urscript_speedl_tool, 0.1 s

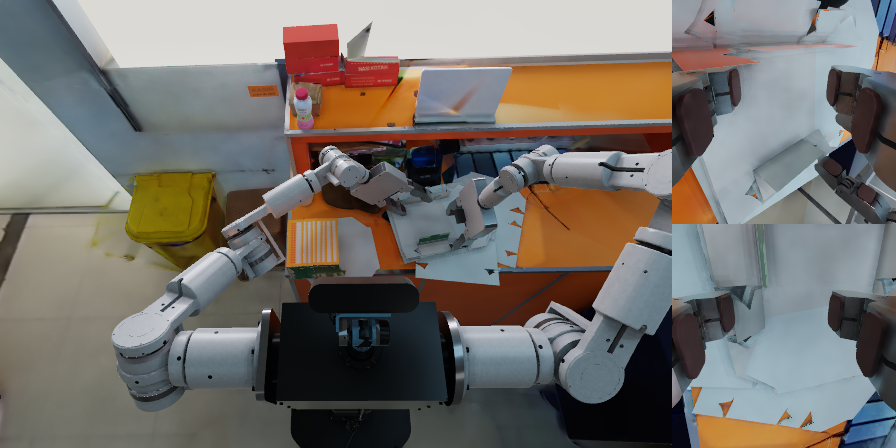R 389 1205 618, -3 98 22, -9 -22 97, 101. L 262 1218 723, 66 75 8, 74 -67 8, 100. Camera 1280, -2 88 47, 100 2 0

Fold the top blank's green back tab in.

speedl(in_tool([-0.014, 0.049, -0.002, 0.00, 0.00, 0.00]), a=5) # right
rq_move(2) # right
speedl(in_tool([0.000, 0.000, 0.000, 0.00, 0.00, 0.00]), a=5) # left
rq_move(0) # left
